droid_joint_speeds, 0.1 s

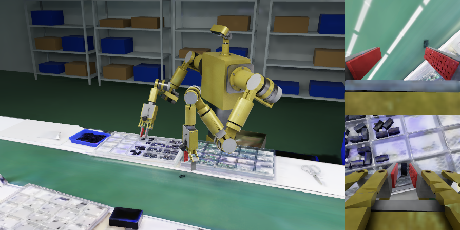R joints -64 76 -153 117 17 -88 -151, 479 -146 50, 37 33 -87, 67 -74 0, 24. L joints -121 -83 108 -117 -26 143 -33, 408 429 113, 0 -1 -100, -1 -100 1, 83. Camera 958 1672 870, -33 -88 -34, -94 35 0

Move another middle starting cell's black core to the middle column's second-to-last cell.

[-0.02, -0.02, 0.00, 0.05, -0.01, -0.02, 0.01, 0.70, 0.00, 0.00, 0.00, 0.00, 0.00, 0.00, 0.00, 0.00]
